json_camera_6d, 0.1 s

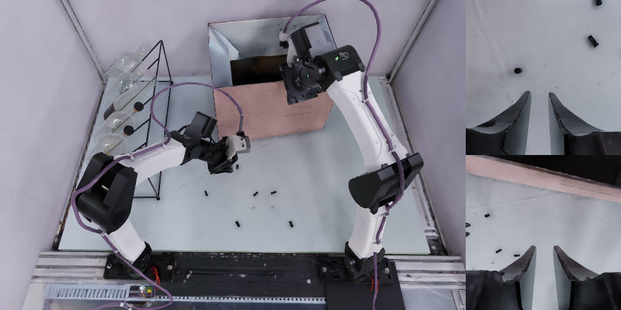R 163 -153 859, -18 -5 98, 94 -30 15, 19. L -7 36 998, 72 25 65, 15 86 -49, 19. Camera 954, -3 -51 -86
{"right": {"position": [0.163, -0.153, 0.859], "rotation": [-0.286, -0.953, -0.103, 0.941, -0.300, 0.154], "gripper": 0.019}, "left": {"position": [-0.007, 0.036, 0.998], "rotation": [0.680, -0.447, -0.581, 0.148, 0.860, -0.489], "gripper": 0.019}}

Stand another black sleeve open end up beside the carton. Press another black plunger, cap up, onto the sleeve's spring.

{"right": {"position": [0.167, -0.115, 0.858], "rotation": [-0.282, -0.959, -0.009, 0.949, -0.281, 0.141], "gripper": 0.020}, "left": {"position": [-0.018, 0.049, 0.993], "rotation": [0.748, -0.341, -0.570, -0.011, 0.852, -0.524], "gripper": 0.020}}
